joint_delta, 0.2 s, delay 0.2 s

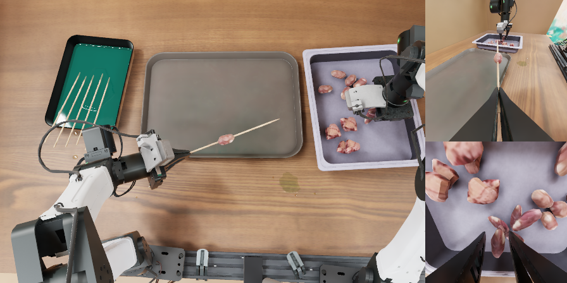R joints -4 123 94 -62 0 -105, 404 -276 51, -1 2 -100, 98 19 -1, 38. L joints 21 79 23 -18 69 73, 235 171 104, 42 -85 -33, -89 -45 1, 3. Camera 32 53 880, 29 7 -95, 11 -99 -4

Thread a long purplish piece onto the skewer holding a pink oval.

R497495506496499502499 L500500500500500500497
